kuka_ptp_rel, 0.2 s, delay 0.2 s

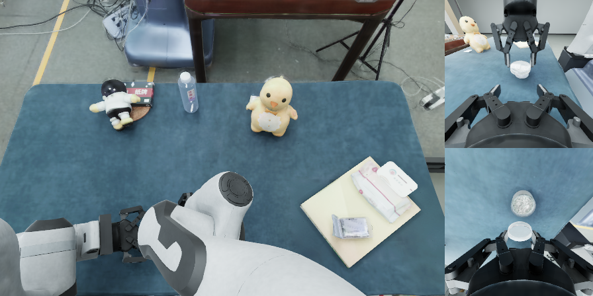R joints 25 8 15 -147 59 157 19, 342 73 88, -7 41 -91, -98 -19 -1, 56. L joints -4 17 18 -157 -85 112 128, 333 147 60, 17 -87 -47, -98 -18 -1, 85. Camera 245 -33 851, 39 -1 -92, -2 -100 0

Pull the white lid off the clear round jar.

R: PTP_REL {A1 0.42, A2 2.41, A3 0.70, A4 1.45, A5 1.04, A6 1.45, A7 -0.61}
R: GRIP(15.8)
L: PTP_REL {A1 2.44, A2 -1.92, A3 2.67, A4 0.73, A5 5.83, A6 -1.61, A7 -2.01}
L: GRIP(85.0)
